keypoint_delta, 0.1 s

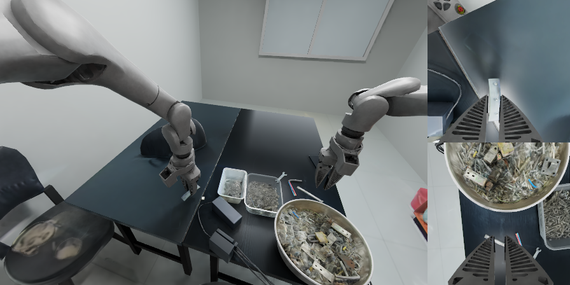R 424 532 447, 0 100 0, -94 -1 34, 20. L -102 611 480, 1 99 13, -72 -8 69, 24. Base. Camera 669, 0 59 81, 100 0 0

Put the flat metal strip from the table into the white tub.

R500500500504499499496499502 L531487519502500503501499517 B500500500
